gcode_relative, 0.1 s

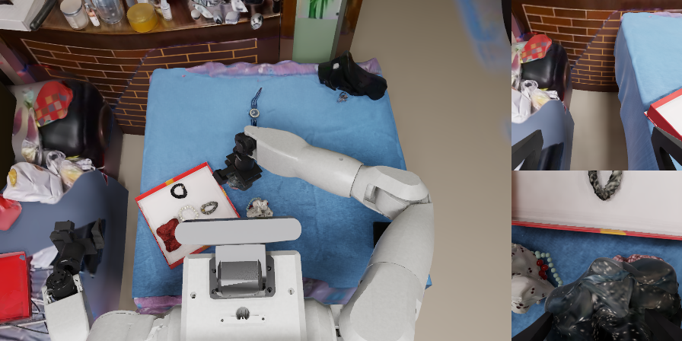R 529 16 96, -11 18 -98, 83 55 0, 61. L 382 482 160, 93 0 -37, 0 -100 0, 89. Camera -35 -30 1343, 43 0 -90, -5 -100 -2

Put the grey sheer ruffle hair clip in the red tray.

T1 G91 G1 X-0.5 Y14.9 Z-1.2 A0.1 B-0.2 C-3.3 S56.7
